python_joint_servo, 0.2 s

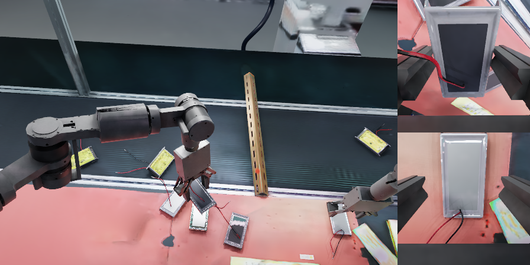R joints 112 -60 -87 -86 34 98 15, 466 -474 54, 19 1 -98, 1 -100 -1, 72. L joints 10 100 -6 -39 -87 78 -107, 465 3 137, -8 -8 -99, 66 -75 0, 58. Camera -18 -23 998, 64 3 -77, 7 -100 2
right.servo_j([1.954, -1.048, -1.514, -1.506, 0.596, 1.706, 0.259])
right.gripper.move(0.072)
left.servo_j([0.170, 1.746, -0.103, -0.686, -1.524, 1.353, -1.860])
left.gripper.move(0.058)

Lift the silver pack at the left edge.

right.gripper.move(0.074)
left.servo_j([0.162, 1.762, -0.103, -0.677, -1.520, 1.348, -1.913])
left.gripper.move(0.045)
